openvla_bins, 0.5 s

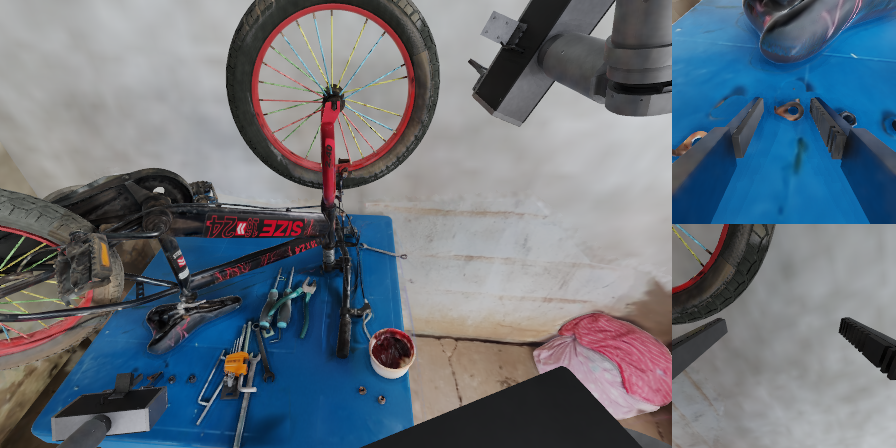R 237 -291 478, 1 -62 78, 35 -73 -59, 92. L -427 351 731, -9 0 100, 99 -5 9, 39. Base. Head -19 38. Camera 748, 0 -78 -62

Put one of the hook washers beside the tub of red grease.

128 128 128 128 128 128 254 128 129 130 129 128 128 110 128 128 128 128 128
